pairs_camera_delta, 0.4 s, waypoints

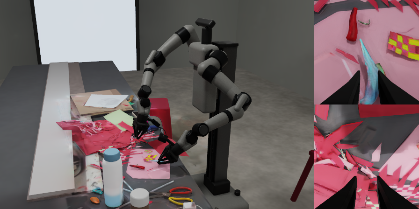R -109 177 1796, -26 93 25, 37 33 -87, 27. L 15 276 1586, -76 57 31, 13 -34 93, 24. Camera 841, 0 -94 -34

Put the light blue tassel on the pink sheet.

R: position x=+5 y=+18 z=-1 rotation rx=-0.5 ry=-0.7 rz=-1.1 grip=+1 | L: position x=+0 y=+8 z=+2 rotation rx=-0.1 ry=+0.0 rz=+0.0 grip=-3
